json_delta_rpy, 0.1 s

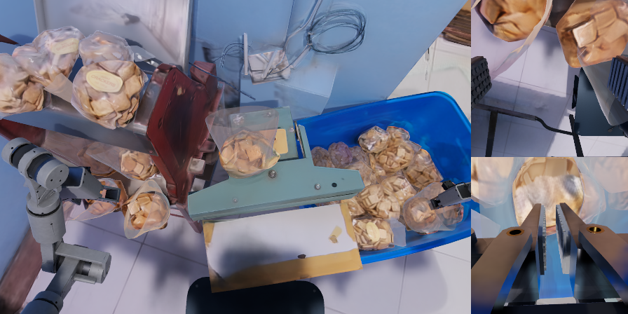R 470 -590 -208, -1 0 -100, 24 -97 0, 8. L 376 429 78, -1 -1 -100, 1 -100 1, 81. Camera 191 74 896, 36 2 -93, 4 -100 0

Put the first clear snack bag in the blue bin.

{"right": {"position": {"x": 2.1, "y": 0.0, "z": 0.8}, "rotation": {"roll": 0.1, "pitch": -0.3, "yaw": 0.1}, "grip": 0.59}}
